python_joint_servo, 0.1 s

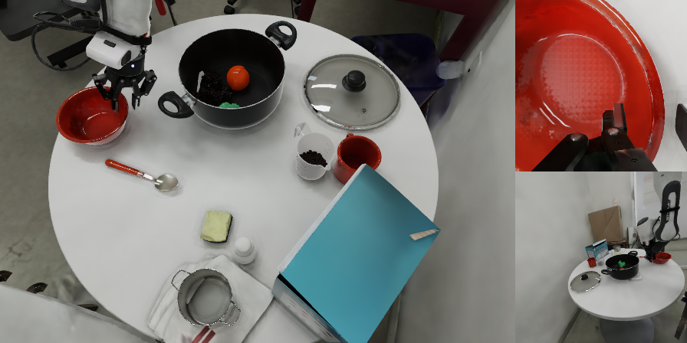R joints 0 47 -18 -124 -48 168 44, 474 -183 46, -6 -36 -93, 16 92 -36, 40. Camera 1065 -239 674, -36 28 -89, 61 79 0
arm.servo_j([-0.003, 0.822, -0.308, -2.161, -0.834, 2.927, 0.774])
arm.gripper.move(0.040)

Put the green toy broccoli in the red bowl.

arm.servo_j([0.008, 0.738, -0.295, -2.212, -0.817, 2.877, 0.760])
